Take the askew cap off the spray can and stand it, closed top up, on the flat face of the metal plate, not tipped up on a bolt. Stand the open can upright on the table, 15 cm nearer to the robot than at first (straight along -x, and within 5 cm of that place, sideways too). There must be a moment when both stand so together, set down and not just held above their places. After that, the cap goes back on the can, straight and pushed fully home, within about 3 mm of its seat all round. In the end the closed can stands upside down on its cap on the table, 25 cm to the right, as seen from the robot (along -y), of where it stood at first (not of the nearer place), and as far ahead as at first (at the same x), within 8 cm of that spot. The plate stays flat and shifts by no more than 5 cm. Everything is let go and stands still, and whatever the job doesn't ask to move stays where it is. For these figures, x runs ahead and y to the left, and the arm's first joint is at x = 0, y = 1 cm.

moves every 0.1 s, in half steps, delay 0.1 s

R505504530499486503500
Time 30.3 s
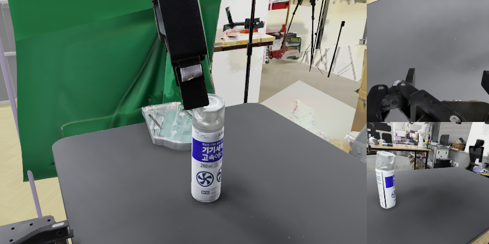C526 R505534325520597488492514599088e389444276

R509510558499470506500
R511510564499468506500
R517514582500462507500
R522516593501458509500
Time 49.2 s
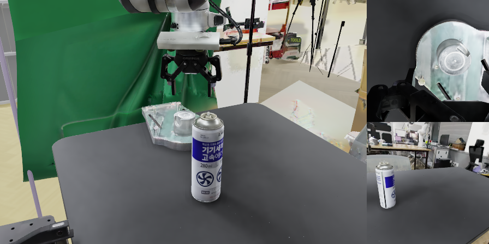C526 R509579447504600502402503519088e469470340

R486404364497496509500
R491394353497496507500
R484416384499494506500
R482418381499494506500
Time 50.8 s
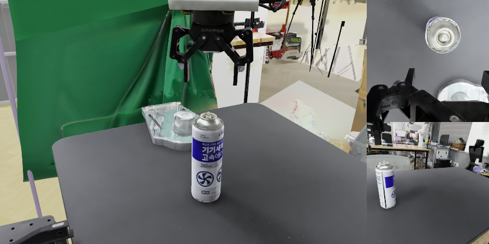C526 R516556399501600499402501519088e455440309

R482484457502496503500
R482484462502494503500
R483484463502494503500
R484486465502496503500
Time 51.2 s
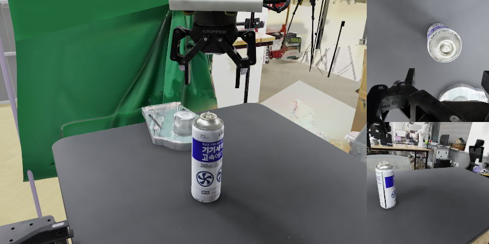C526 R516556395501600499402501519088e453439307

R484486465
R483486470
R481486479
R482486483502494503500
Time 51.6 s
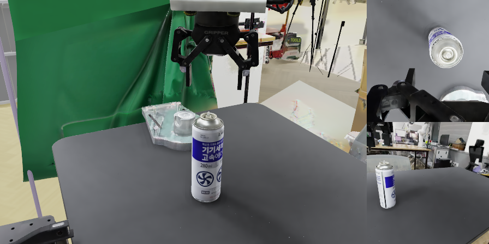C526 R517556393501600499402501520088e452439306

R480486484502494503500
R481488486502494503500
R481488486
R484488486
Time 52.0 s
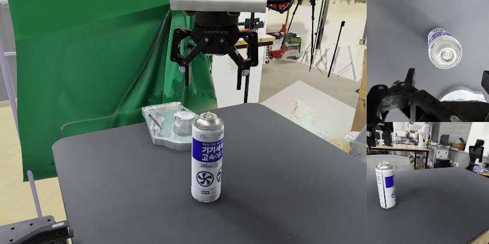C526 R516555392500600500402500518088e451438306

R488490489
R491494494
R494498499
hold
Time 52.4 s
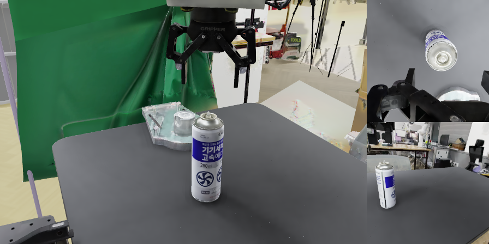C526 R514554391500600500401500517088e449437304

hold
hold
hold
hold
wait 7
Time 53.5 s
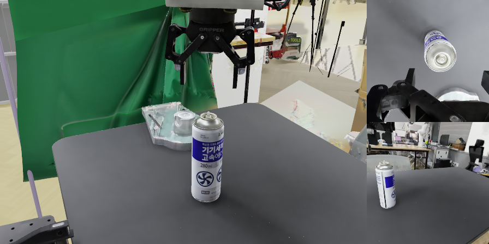C526 R514554391500600500401500517088e449437304

hold
hold
hold
hold
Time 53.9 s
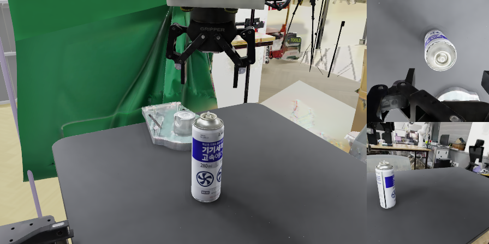C526 R514554391499600500401499517088e450437305

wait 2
R500530500
R500560500
R500562500
R503576501
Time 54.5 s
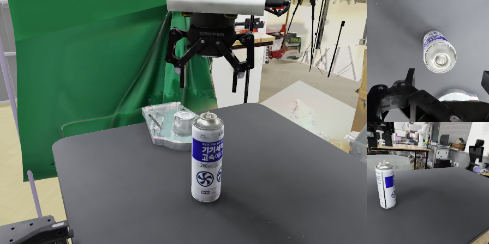C526 R514559391497600500401497517088e452438306

R504576499
R506572498500502493500
R506552498500504493500
R506542498500504493500
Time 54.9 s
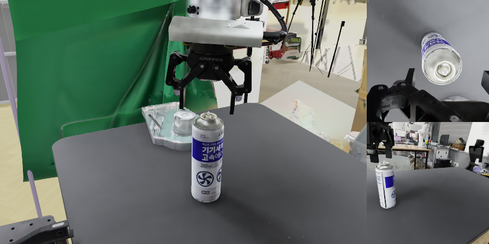C526 R513569391496600499401497516088e457441309

R506536498502502492500
R508534497502502492500
R507532496502502492500
R505530497500502493500
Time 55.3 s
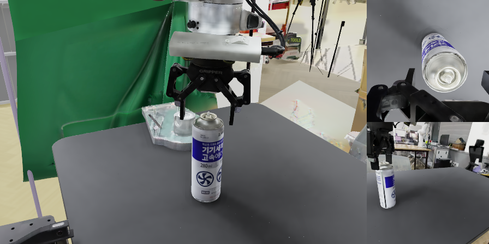C526 R514573391497600500401497516088e460442310

R505526497500502493500
R505524497500502493500
R505524497502504492500
R505522497502504492500
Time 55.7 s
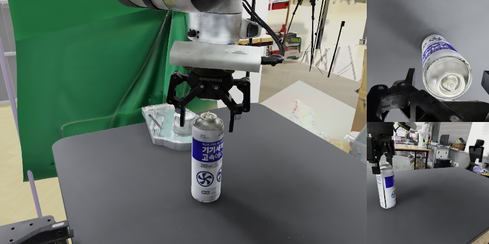C526 R514576391497600499401497516088e461443311

R503516498502502492500
R503510498500502493500
R503506498500502493500
R503504498500502493500
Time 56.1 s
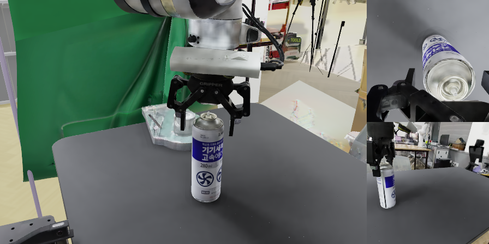C526 R514578391497600500401497516088e462444312

R503504498500502493500
R501504497501502494500
R499504496
R499500496
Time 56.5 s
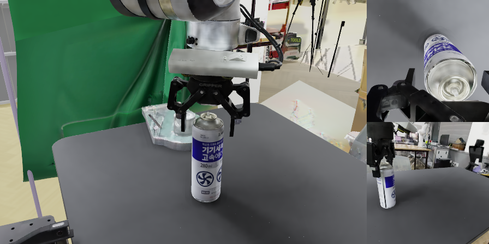C526 R514579392499600500402499517088e462444312

R499498496
R501496497
R501494497
R501494497
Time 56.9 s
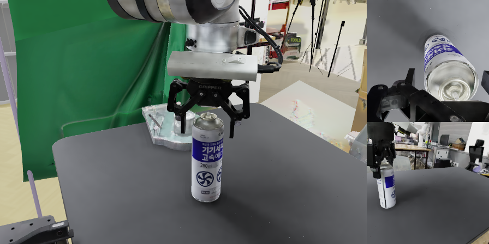C526 R514579391500600500402500518088e462444312

R499494498
R499496498
hold
hold
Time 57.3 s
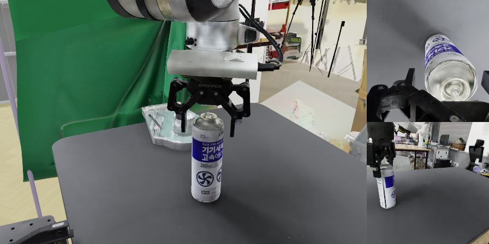C526 R514578391500600500402500518088e461444312

hold
hold
R499500498500500500460
R499500498500500500460
R500500500500500500460
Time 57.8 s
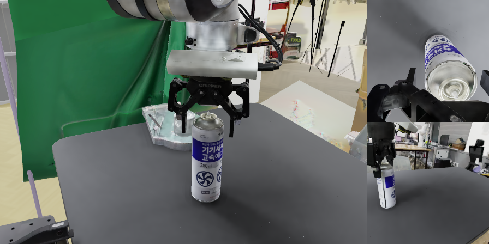C526 R514579391500600500402500518076e461444312

R500500500500500500460
R500500500500500500460
R500500500500500500460
R500500500500500500460
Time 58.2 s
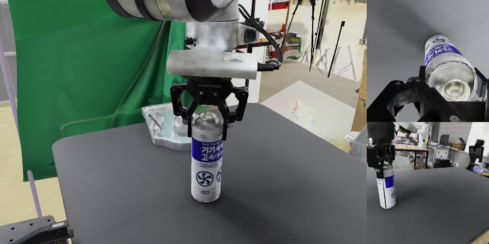C526 R514579391500600500402500517062e461443311

R500500500500500500460
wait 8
R492464498
R482426495
R454424484
R429434475
